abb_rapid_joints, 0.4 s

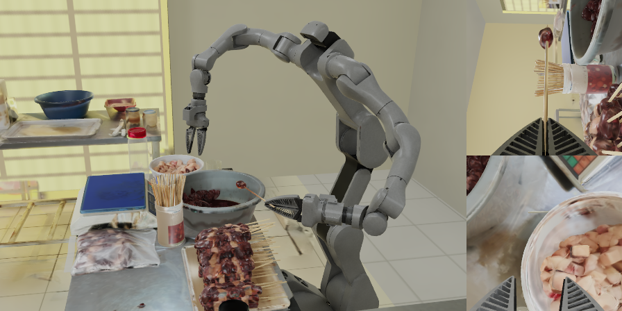R joints 74 -73 -140 -116 86 -60 5, 440 -310 172, 14 11 -98, 67 -74 1, 48. L joints 82 50 -27 -67 90 -65 63, 384 404 225, 77 -64 -1, -1 1 -100, 2. Camera 968 1692 905, -32 -88 -34, -94 34 0
T_ROB_R: MoveAbsJ [73.5,-72.7,-139.6,-116.0,85.8,-60.1,4.7], vmax, fine, tool0;
T_ROB_R: g_MoveTo 48.1;
T_ROB_L: MoveAbsJ [82.0,49.6,-27.5,-67.1,89.9,-65.2,63.4], vmax, fine, tool0;
T_ROB_L: g_MoveTo 2.3;

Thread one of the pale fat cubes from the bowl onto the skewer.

T_ROB_R: MoveAbsJ [71.9,-74.3,-141.4,-113.2,80.9,-57.5,8.4], vmax, fine, tool0;
T_ROB_R: g_MoveTo 49.1;
T_ROB_L: g_MoveTo 0.0;
